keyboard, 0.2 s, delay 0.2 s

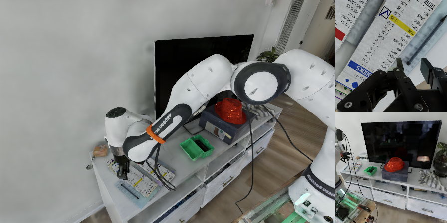R -158 649 481, 2 100 2, -2 2 -100, 32. Camera 731, 3 53 85, 100 -5 0

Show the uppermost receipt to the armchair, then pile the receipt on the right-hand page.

> a9 r1 w15 i2 q8 j1 x1
